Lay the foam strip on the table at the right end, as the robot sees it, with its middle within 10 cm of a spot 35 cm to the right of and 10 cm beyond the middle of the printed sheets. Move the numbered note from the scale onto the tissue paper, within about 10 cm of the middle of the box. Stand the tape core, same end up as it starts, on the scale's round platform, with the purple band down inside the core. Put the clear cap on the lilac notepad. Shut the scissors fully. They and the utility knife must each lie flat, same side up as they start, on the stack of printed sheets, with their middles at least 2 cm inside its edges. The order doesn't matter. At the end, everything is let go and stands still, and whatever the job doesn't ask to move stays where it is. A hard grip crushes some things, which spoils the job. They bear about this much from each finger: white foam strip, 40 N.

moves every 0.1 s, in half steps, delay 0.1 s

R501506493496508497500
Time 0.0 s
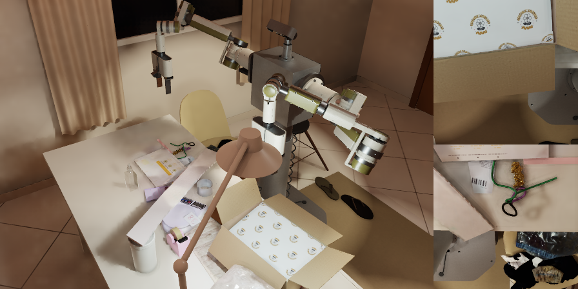C535 R438727692499600497446502584084 L546731540502600498445503584085

R503514485494514494500
R506528469490528487461
R506538458485542481461
R508548448482554476483
R508554441484560470500
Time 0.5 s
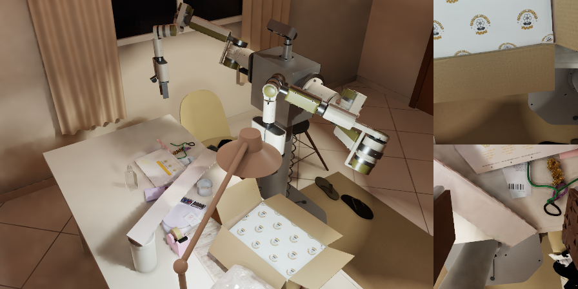C535 R440734681509598482480519596048 L546731540502600498445503584085

R507556439485558465500
R510556440486558462500
R511556441489556460500
R508558441490554457500
R510558440493554454500
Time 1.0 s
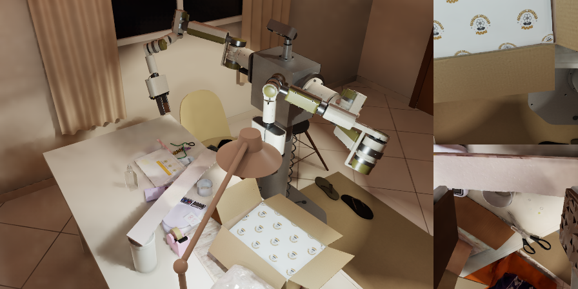C535 R441748663527587458543527586047 L546731540502600498445503584085

R510560440495552450500
R510558440499548448500
R510558440499546445500
R512558439500542443500
R512558439502540442500
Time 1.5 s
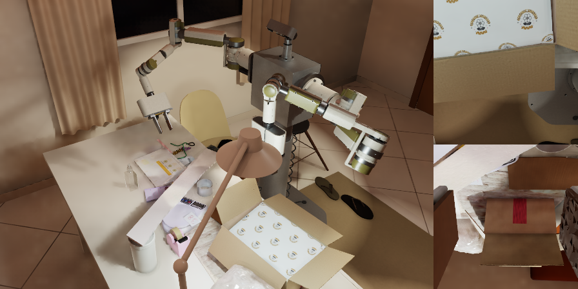C535 R443763646542567439585494552047 L546731540502600498445503584085

R512558439504536441500
R512558439504534436500
R512558436507530434500
R512558436509528433500
R514556435509524433500
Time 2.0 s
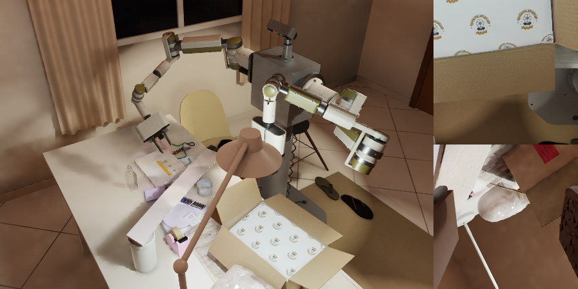C535 R444777629553540425577440522047 L546731540502600498445503584085

R512556436508520432500
R510558444506514442500
R514558451507510450500
R516558466506506469500
R513558479501502486500
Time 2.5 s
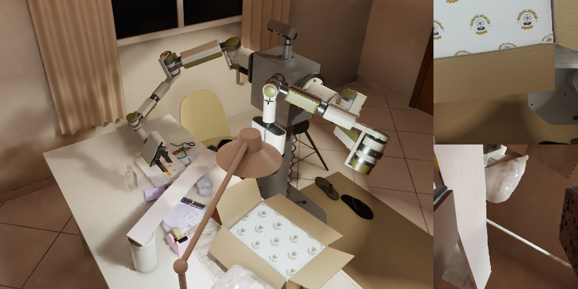C535 R446792616557518420540409508047 L546731540502600498445503584085

R512550489501500493500
R514546492
R511530496
R507518496
R503508498
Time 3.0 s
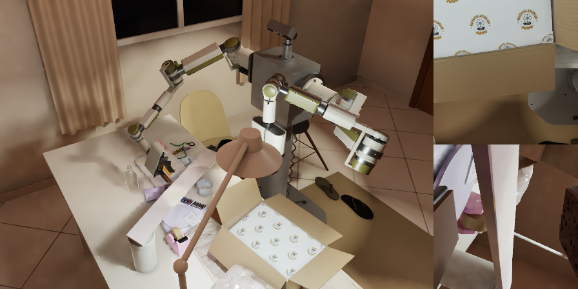C535 R448802614557517420537407507047 L546731540502600498445503584085

R503502498
hold
hold
hold
hold
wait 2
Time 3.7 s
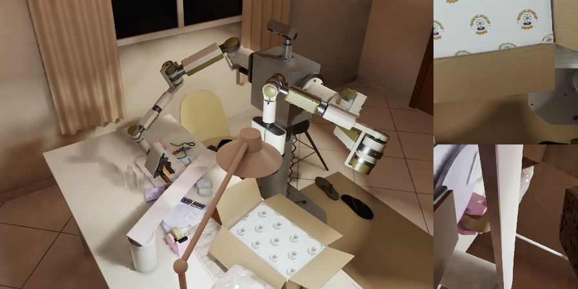C535 R448802614558517420537408508047 L546731540502600498445503584085

R508502493
R516506487
R524512477
R530514472
R529512475
R528512480
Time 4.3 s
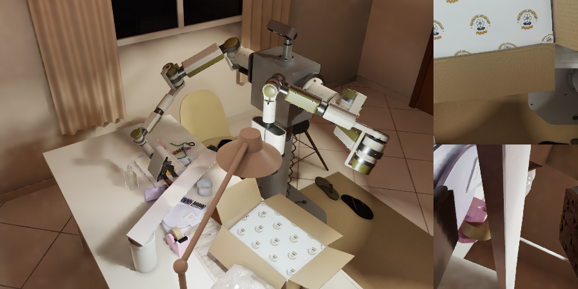C535 R453805609557517420537408507047 L546731540502600498445503584085

R521508488500500500487
R515504494500500500487
R508502498500500500468
R503500501500500500471
R503496501500500500493
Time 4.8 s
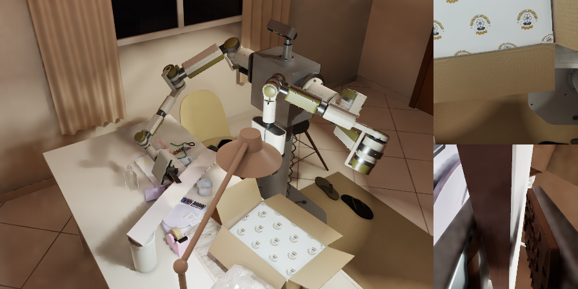C535 R458805606558516420537407508008 L546731540502600498445503584085

R503492501
R502484503
R505478504
R502468503
R499458503
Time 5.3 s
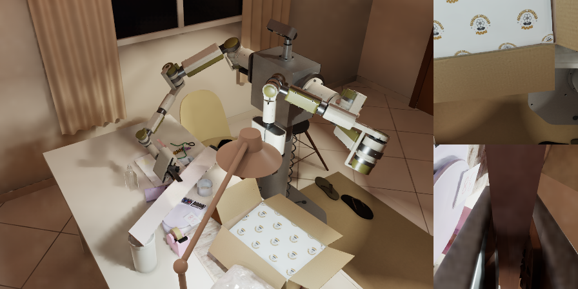C535 R459801607558516420537407508007 L546731540502600498445503584085

R498444501
R498434501
R497428502
R498422501
R498438501
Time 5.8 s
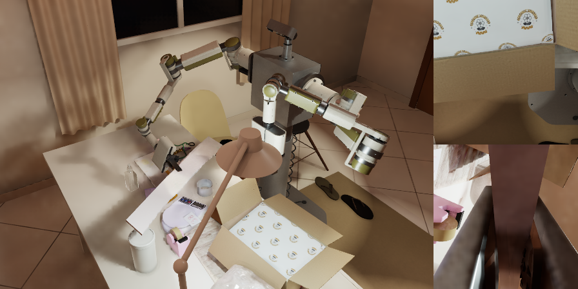C535 R459784607558516420537407508007 L546731540502600498445503584085

R498454501
R498478501
R498494501
hold
hold
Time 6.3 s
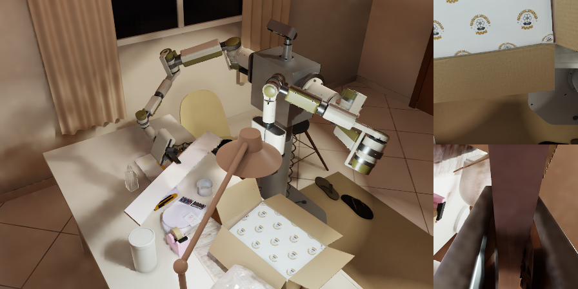C535 R459777607558516420537408508007 L546731540502600498445503584085

R493498513501502502500
R489496525502504503500
R472488552504510507500
R461482574506512510500
R450478592509514511500
R438478603510518513500
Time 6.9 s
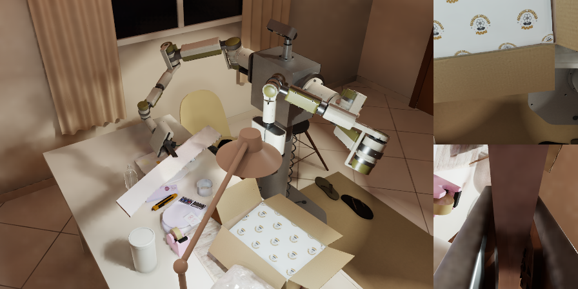C535 R451775622549524416544410500007 L546731540502600498445503584085

R432482604510518515500
R428486602511518512500
R425488599511516512500
R418490600511518512500
R421488597511518512500
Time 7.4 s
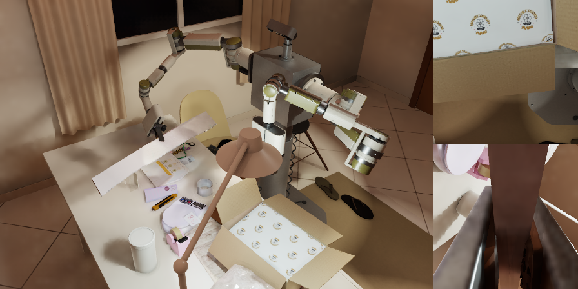C535 R432771649531538413553417483007 L546731540502600498445503584085

R424488597511516512500
R422492598511516512500
R423496596510518510500
R423512593508516507500
R424526590509514504500
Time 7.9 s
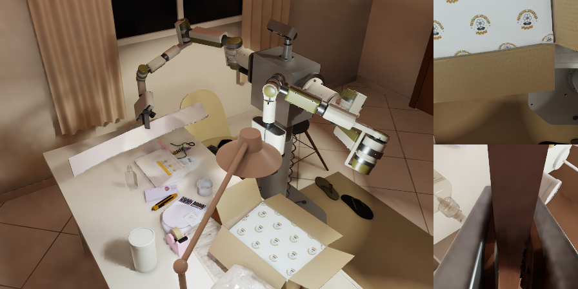C535 R412770675515549414557425467007 L546731540502600498445503584085

R425540583507514501500
R427548582506514499500
R427554582507514496500
R427554582505514497500
R425554583505514497500
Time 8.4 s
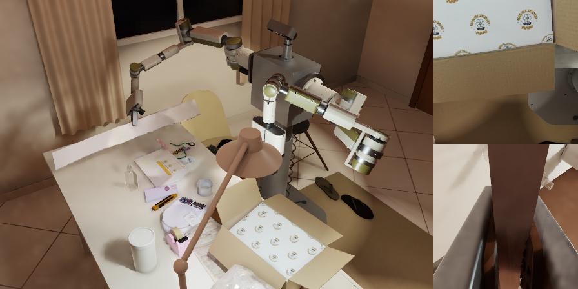C535 R391783698503554416551427455007 L546731540502600498445503584085

R428554581505512497500
R428556581506514499500
R429556578505514497500
R439556568505510497500
R449558553503510498500
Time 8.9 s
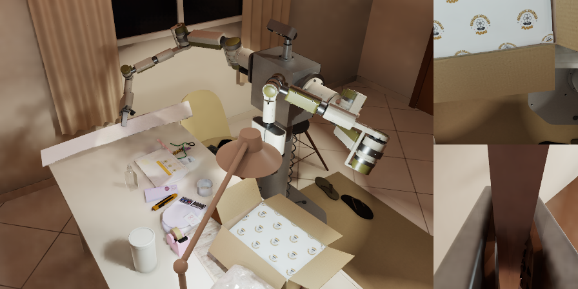C535 R372797720495559419544429445007 L546731540502600498445503584085

R469560531502506499500
R485564518
R495558507
R499554498
R501542497
